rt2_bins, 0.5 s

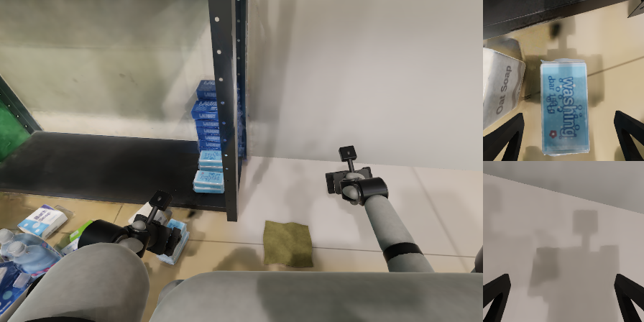R 584 -287 30, 73 -13 -68, 3 -97 22, 89. L 372 271 39, 47 -18 -86, -35 -94 1, 81. Base. Camera 64 58 662, 69 0 -73, 1 -100 0

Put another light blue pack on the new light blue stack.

0 128 128 128 128 128 128 2 127 130 101 129 128 129 24 128 128 128
